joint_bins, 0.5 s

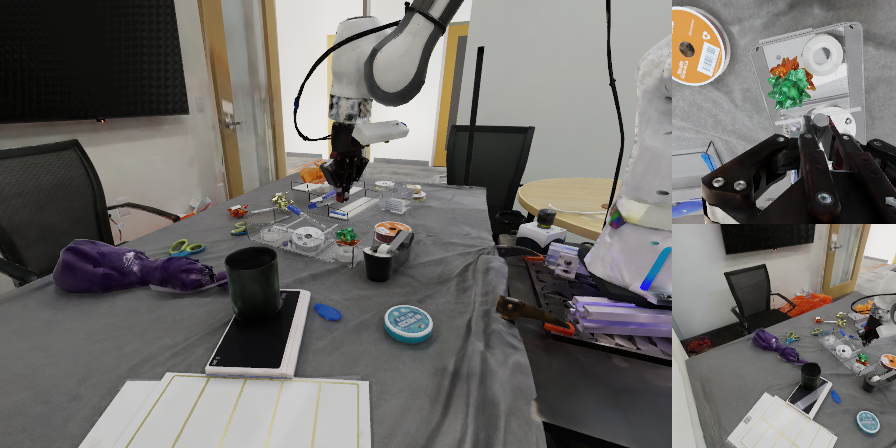R joints 2 14 -3 -133 -10 155 30, 551 -16 148, 12 -8 -99, 41 91 -2, 13. Camera 298 636 354, 36 -86 -37, -92 -38 -1

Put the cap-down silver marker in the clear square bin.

111 114 115 147 148 71 81 1
